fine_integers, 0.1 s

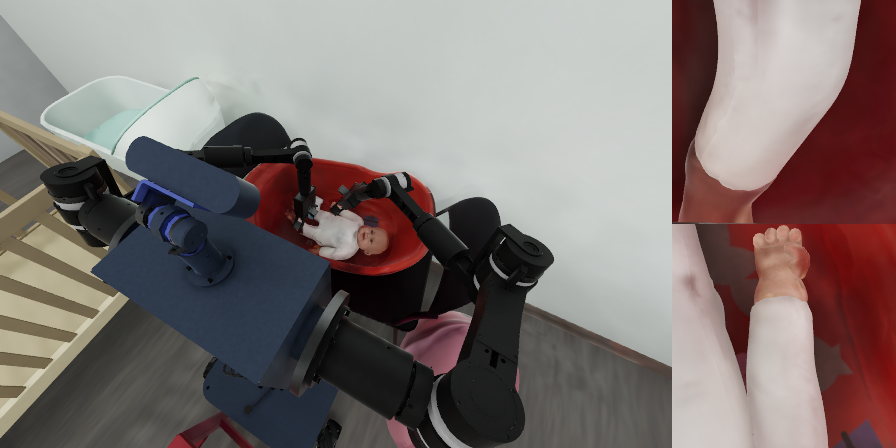R 545 61 164, 31 50 -81, 95 -26 20, 84. L 427 164 69, -7 4 -100, -100 -1 7, 76. Camera -56 -238 1024, 48 26 -84, 47 -88 0
54538,6137,16425,-21771,-17750,-8607,8440,42696,16405,6933,22114,-22029,-1222,7576

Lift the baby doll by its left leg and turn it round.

54407,6301,16500,-21771,-17749,-8607,8440,42620,16526,5609,22000,-21936,-1297,7645
